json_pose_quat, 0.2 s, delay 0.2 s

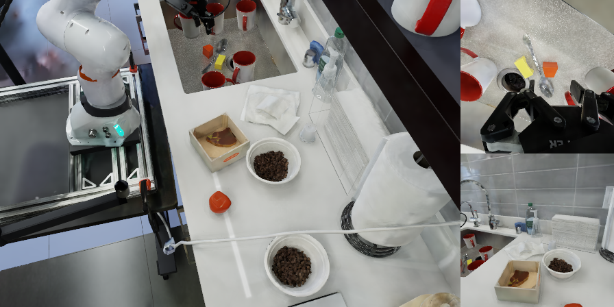R 353 426 -26, 12 -2 -99, -47 88 -8, 66. Camera 181 -791 942, 12 53 -84, 97 -22 0
{"arm": {"position": [0.353, 0.426, -0.026], "rotation": [0.053, -0.246, 0.967, -0.026], "gripper": 0.066}}

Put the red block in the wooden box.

{"arm": {"position": [0.373, 0.445, -0.106], "rotation": [0.009, -0.254, 0.966, -0.036]}}
